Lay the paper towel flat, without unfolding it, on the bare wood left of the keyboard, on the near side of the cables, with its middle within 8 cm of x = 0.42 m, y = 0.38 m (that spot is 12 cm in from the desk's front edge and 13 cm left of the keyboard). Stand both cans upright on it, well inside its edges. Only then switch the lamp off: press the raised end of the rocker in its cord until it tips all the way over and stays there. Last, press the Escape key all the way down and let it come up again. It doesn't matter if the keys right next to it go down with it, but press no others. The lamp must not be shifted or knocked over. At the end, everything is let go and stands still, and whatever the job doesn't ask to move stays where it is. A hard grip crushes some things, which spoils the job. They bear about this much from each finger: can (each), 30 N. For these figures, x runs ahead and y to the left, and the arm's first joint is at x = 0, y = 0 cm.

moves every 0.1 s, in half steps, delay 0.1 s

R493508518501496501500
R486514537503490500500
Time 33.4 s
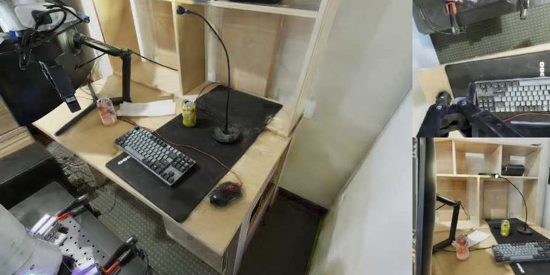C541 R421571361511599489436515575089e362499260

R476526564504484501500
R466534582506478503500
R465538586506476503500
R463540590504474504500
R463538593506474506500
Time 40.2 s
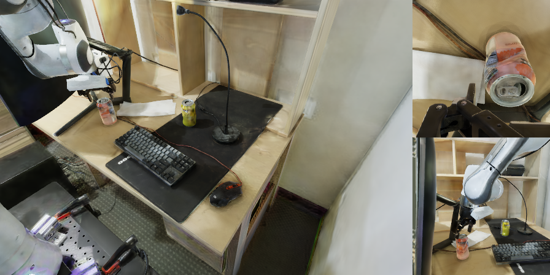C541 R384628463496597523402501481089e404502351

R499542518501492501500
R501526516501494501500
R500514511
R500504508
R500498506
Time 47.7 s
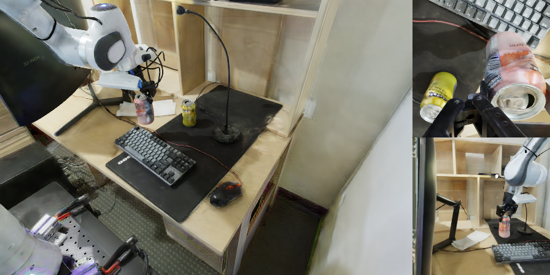C541 R442612435507597523404500528064e406488325

R568516486500516500500
R572520490500518500500
R585524492500522500500
R571522497499518501500
R575524499499518501500
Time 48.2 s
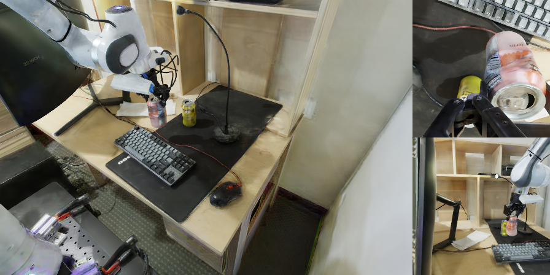C541 R454612431509597523407500537064e409488325

R581526499499520501500
R591526497497522500500
R574524500497518500500
R578526499497518500500
R581526499497518500500
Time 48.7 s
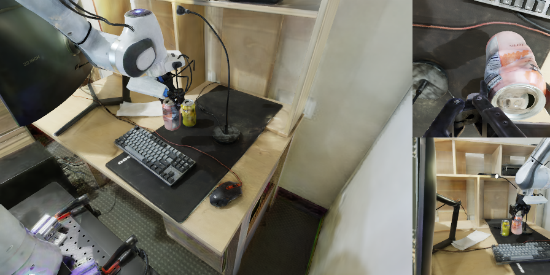C541 R470614429511597522412499548064e414491328

R586526496497520500500
R583544496497520500500
R572560496497516500500
R549560501497512500500
R530564507497508500500
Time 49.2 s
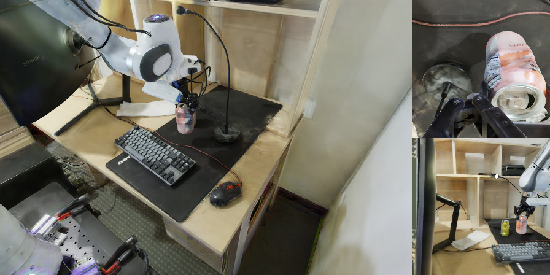C541 R482618427513597521417499556064e419493330

R516562510
R510558510
R507552510
R507546507
R506538508
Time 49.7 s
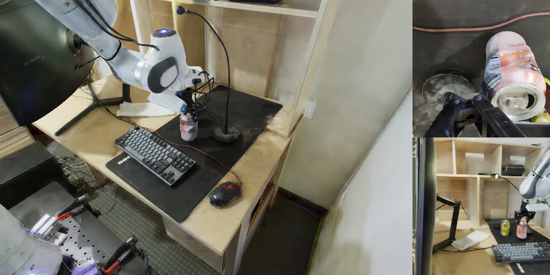C541 R484627427513597520418499557064e424497334

R506530508
R506530508
R504530507
R504532507
R503530508
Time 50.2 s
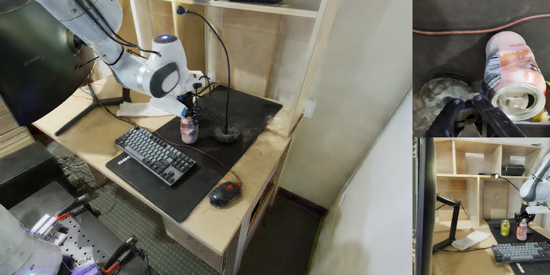C541 R484630427513597520418499557064e425499335

R503526508
R503520508
R503516508
R503514508
R501514507499502499525
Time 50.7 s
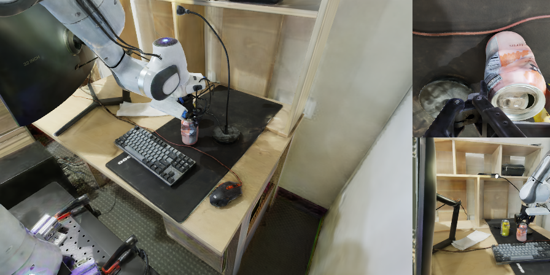C541 R485632427513597520418499558064e426500337

R501512504500500500525
R501506501500500500522
R503502500500500500513
hold
hold
